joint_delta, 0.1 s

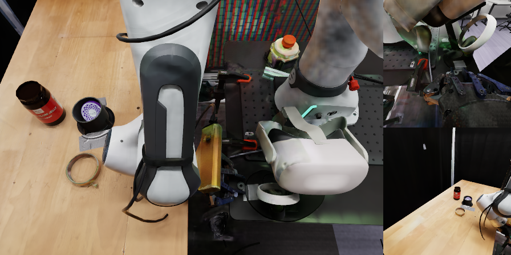R joints 13 33 19 -136 19 120 16, 167 243 5, -81 0 -58, 1 100 0, 33. Camera 274 405 621, 3 -46 -89, -100 -7 0

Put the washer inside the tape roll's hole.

R499495502489503510495499
